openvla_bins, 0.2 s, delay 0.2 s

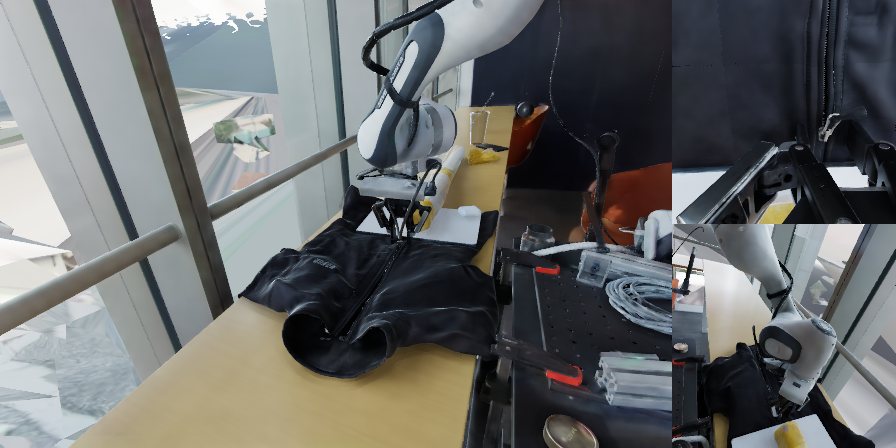R 159 37 800, 9 90 43, -89 -12 44, 34. Camera 408, -9 -90 -42

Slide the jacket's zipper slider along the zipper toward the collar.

128 128 128 127 128 128 0
